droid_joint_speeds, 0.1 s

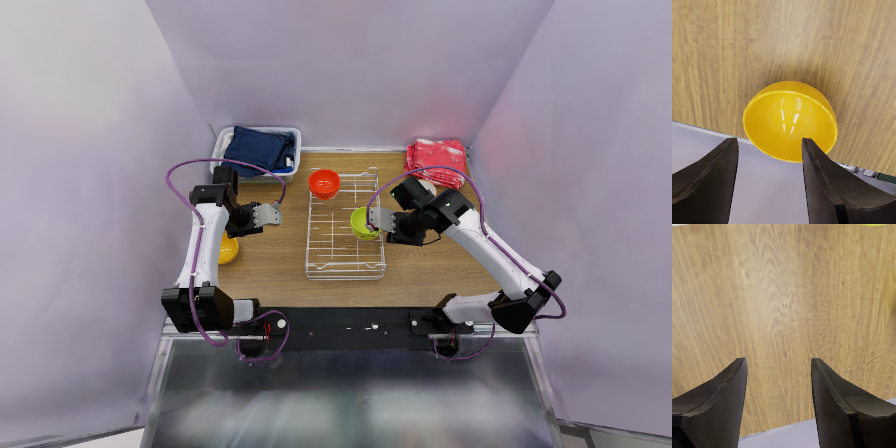R joints 39 75 83 -78 0 -49, 207 -166 231, 24 21 -95, 97 -6 24, 36. L joints 3 75 76 -78 10 84, 249 323 197, 23 -16 -96, -97 -14 -21, 36. Camera -165 49 952, 49 -1 -87, -1 -100 1

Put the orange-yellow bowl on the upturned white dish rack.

[-0.28, -0.24, -0.14, -0.12, -0.08, -0.27, 0.58, 0.50, -0.15, -0.45, 0.22, 0.03, 0.18, 0.57]
